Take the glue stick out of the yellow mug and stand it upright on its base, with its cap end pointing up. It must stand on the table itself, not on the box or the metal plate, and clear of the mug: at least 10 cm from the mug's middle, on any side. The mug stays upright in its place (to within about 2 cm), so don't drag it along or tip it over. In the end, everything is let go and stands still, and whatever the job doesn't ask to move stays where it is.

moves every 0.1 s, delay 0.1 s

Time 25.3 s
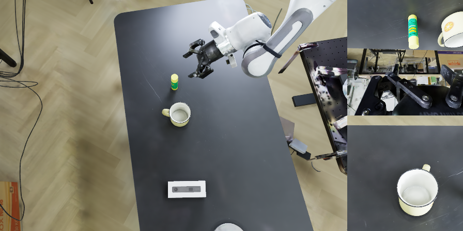C573 R509747375426565483522499402084e640645399

hold
hold
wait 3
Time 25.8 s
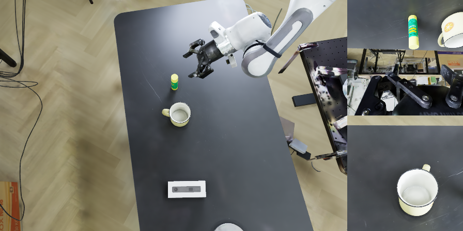C573 R509747376426565483522500403084e640645399

hold
hold
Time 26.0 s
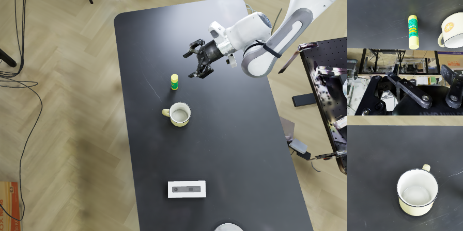C573 R509748376426565483523500403084e640645399

hold
hold
hold
